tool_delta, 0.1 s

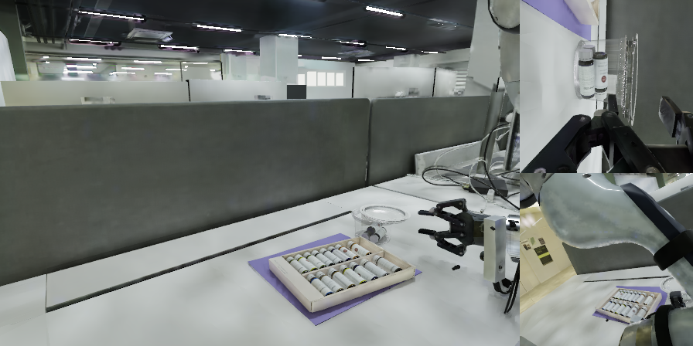R 416 316 728, -69 13 71, -8 -99 10, 40. Camera 404, -1 23 97, 100 2 0

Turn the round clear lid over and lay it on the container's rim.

R494500530493501499501
